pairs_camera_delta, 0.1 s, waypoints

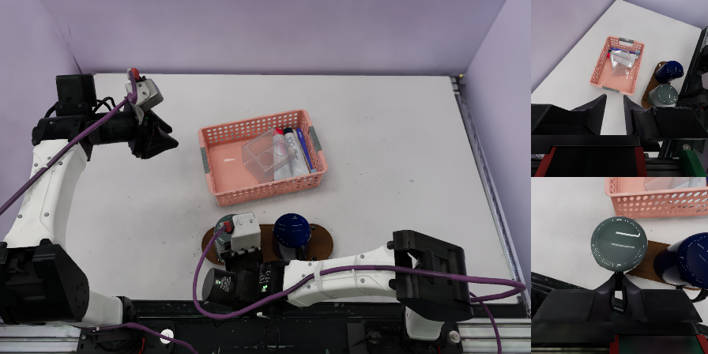R -59 179 901, -24 -37 90, 97 -16 19, 13. L -197 -87 857, 80 -16 57, 47 75 -46, 33. Camera 952, -1 -52 -86

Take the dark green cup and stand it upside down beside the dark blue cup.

R: position x=+20 y=-2 z=+13 rotation rx=+3.9 ry=+5.5 rz=+0.2 grip=-13 | L: position x=+0 y=+0 z=+0 rotation rx=+0.2 ry=+0.5 rz=-0.3 grip=+1
